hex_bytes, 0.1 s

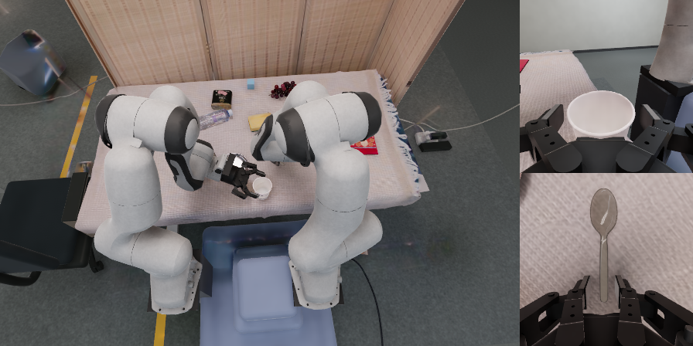R 85 1093 632, -6 100 4, 60 0 80, 29. L 1 1035 482, 93 26 -27, -27 0 -96, 85. Camera 1116, 0 89 46, 100 0 0

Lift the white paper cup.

800800800800800800A78800800800800800800005
